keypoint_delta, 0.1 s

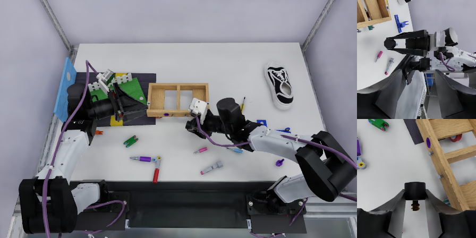R 30 844 438, -83 43 35, 35 -9 93, 29. L -132 717 436, 90 15 41, 24 -95 -18, 52. Camera 955, -2 88 48, 100 2 0

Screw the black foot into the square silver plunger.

R506472519494490464469488446 L533511493501500496502499497
